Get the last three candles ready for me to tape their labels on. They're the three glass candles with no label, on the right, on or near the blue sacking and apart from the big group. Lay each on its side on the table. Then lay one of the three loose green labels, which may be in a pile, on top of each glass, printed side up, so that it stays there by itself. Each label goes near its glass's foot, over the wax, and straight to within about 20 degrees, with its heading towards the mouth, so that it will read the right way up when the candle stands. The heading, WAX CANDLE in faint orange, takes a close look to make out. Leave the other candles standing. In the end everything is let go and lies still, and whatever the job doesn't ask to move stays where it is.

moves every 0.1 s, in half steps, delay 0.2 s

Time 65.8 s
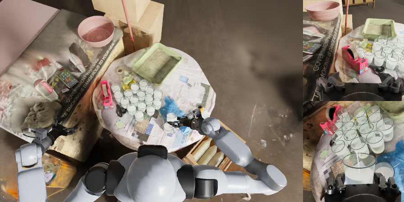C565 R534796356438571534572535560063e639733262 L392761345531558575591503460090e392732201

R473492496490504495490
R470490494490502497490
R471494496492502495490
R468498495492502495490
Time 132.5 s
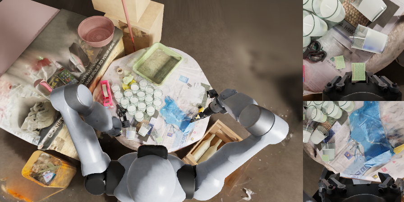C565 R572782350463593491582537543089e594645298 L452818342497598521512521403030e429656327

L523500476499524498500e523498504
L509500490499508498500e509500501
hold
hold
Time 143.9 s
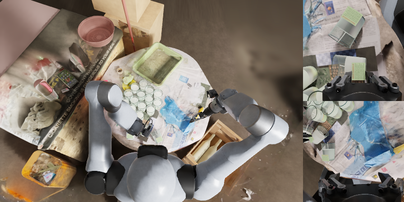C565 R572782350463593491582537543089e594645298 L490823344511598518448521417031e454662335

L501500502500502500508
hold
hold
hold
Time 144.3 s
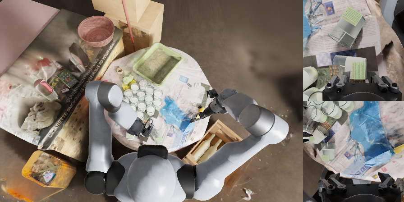C565 R572782350463593491582537543089e594645298 L490823344511598518448521417039e454661335

hold
L497486499
L496474495
L489446494e430466474
L483424494e402454458
L475412503501498497540
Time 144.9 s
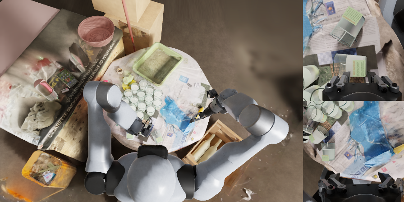C565 R572782350463593491582537543089e594645298 L488818344510598517447520418039e450656330

L466410507502500499540
L452412510502500499539e404446413
L445414513502498499520e397458407
L458432508501496497509
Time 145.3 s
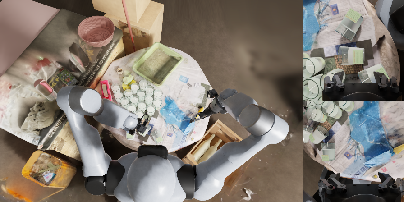C565 R572782350463593491582537543089e594645298 L480800345510598518446521418081e434645317

L471448507
L484476502
L496492501
hold
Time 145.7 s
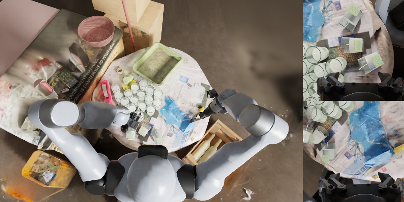C565 R572782350463593491582537543089e594645298 L474790347511598518448521417089e422640305

hold
hold
hold
hold
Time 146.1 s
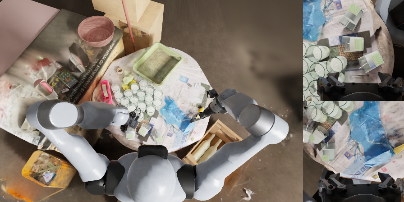C565 R572782350463593491582537543089e594645298 L474789347511598519448522417089e422639304

hold
hold
hold
hold
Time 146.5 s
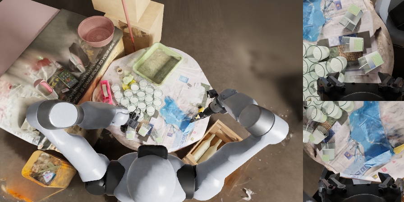C565 R572782350463593491582537543089e594645298 L474789347511598518448522417089e422639304

hold
hold
hold
hold
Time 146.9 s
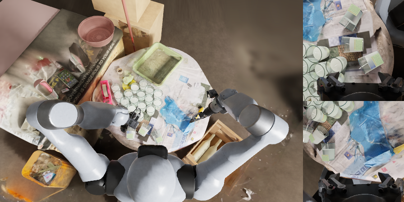C565 R572782350463593491582537543089e594645298 L474789347511598518448522417089e422639304

done
